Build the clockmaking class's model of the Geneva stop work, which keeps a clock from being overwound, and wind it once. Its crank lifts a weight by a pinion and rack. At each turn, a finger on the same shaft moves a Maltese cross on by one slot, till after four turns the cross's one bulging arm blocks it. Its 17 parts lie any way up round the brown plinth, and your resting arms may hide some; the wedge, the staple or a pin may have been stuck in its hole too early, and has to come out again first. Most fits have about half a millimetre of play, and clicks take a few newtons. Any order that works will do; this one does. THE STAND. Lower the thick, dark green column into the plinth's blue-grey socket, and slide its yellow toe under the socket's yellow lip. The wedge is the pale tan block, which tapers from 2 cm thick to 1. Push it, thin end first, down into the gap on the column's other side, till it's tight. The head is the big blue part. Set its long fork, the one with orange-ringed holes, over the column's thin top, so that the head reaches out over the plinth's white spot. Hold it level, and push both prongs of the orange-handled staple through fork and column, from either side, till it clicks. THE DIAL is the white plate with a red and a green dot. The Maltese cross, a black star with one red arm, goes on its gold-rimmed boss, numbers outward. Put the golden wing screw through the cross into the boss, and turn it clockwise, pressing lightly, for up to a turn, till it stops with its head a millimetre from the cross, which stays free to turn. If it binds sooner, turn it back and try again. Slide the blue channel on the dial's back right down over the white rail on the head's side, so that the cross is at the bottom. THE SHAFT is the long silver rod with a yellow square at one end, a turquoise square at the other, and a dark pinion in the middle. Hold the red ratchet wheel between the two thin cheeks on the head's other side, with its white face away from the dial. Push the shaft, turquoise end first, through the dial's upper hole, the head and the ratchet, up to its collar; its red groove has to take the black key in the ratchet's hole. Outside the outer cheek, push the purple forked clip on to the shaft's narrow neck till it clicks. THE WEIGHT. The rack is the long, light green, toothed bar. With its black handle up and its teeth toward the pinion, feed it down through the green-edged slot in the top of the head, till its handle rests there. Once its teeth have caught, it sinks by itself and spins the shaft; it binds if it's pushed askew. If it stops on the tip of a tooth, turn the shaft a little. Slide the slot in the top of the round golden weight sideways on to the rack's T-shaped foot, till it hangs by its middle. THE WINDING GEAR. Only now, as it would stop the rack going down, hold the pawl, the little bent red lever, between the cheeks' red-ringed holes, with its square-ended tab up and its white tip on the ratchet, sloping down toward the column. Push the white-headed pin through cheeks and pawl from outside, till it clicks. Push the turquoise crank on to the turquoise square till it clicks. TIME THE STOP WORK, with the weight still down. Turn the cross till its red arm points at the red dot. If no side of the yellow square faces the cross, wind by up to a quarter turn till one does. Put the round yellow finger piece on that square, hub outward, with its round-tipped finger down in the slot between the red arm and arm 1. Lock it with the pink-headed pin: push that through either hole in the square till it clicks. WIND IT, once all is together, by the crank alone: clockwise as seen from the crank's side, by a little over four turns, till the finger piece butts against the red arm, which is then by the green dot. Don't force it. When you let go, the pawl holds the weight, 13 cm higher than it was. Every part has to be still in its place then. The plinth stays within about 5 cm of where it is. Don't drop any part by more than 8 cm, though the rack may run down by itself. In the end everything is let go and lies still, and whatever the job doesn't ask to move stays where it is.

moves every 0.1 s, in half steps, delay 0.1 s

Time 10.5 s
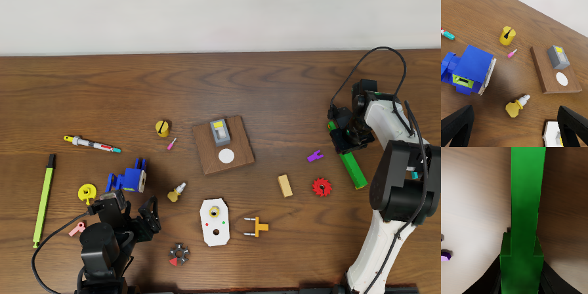C568 R591736342502600493595500530024 L456701295516551584589455510070

R503448510 L561444571467504421500
R502430519509500498490 L556454581464500421500
R502416522512500498490 L554462588462498422500
R489400527520498496490 L549476592458496423500
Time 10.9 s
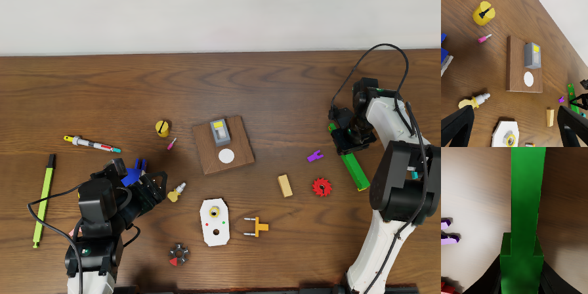C568 R591732340502599488595502530024 L465697307537559571566429524070

R474388532529496492490 L546488591455496426500
R439380539551492487490 L542496592457494429500
R401378547571488483490 L537506589457494432500
R377394536577488486490 L529506567466496445500
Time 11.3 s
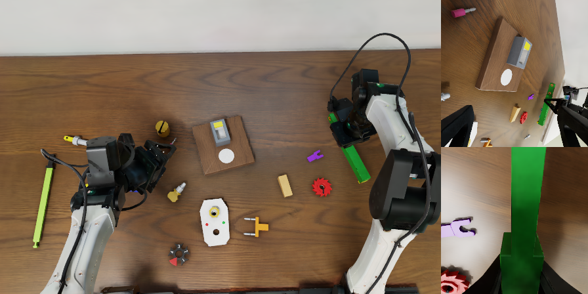C568 R586722345507600503594493534024 L471701322556561556538421548070

R376416522573492492490 L521498550476496458500
R382430514571496499490 L514482530488498473500
R385432511572500506490 L508476522497500484500
R382424511573500513490 L503476516502500490500
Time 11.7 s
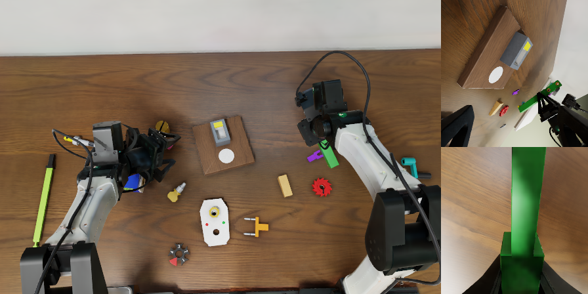C568 R560712352507586550589472536024 L475704328566557549521424561070

R381416512573500520490 L500480513505500493500
R380410511570500528490 L500482513503500495500
R377408508566500534490 L500484513505502496500
R376404503563498542490 L499486511
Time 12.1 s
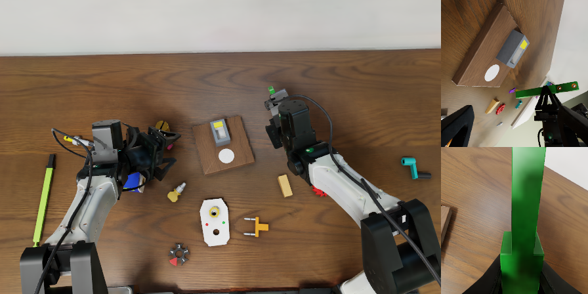C568 R540704356495563578591470530024 L475703328567556549520423561070

R374404497561498546490 L498492507
R377424489552496548490 L500496503
R381450481544494547490
R397476476535494546490
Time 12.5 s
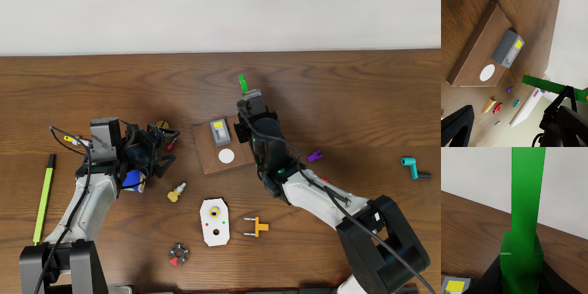C568 R513688356477522595595486527024 L475702329568555549519422560070

R412488474528494544490
R445506477518496532490
R472514484509500521490
R492500491506502513490
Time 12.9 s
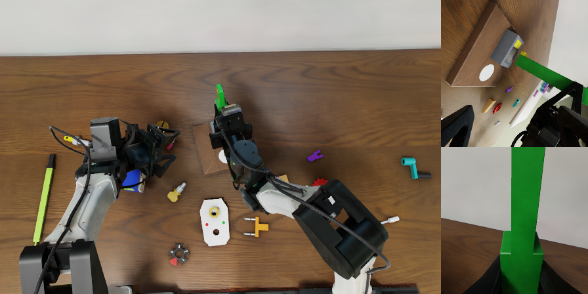C568 R501690354470506595595497530024 L475701329568554549519422560070

R499486493503502510490
R499476493503500510490
R496474493505500509490
R496474493505498509490
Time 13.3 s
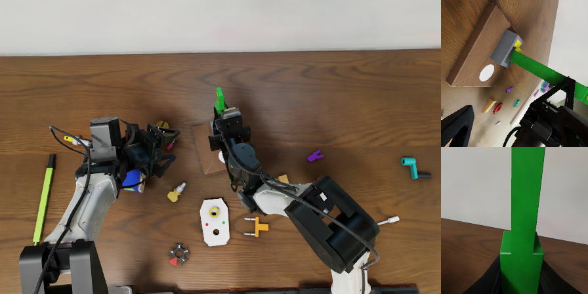C568 R501693354472506596596499528024 L475701329568554549520422559070

R496474493505498509490
R496476493504498507490
R498478494504498505490
R499478496504500505490
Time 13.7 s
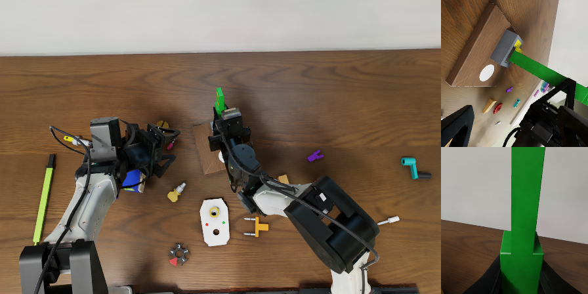C568 R501692353471505596596500529024 L475701329568554549520422559070

R500478497
R502478499
R502482499
R503490500
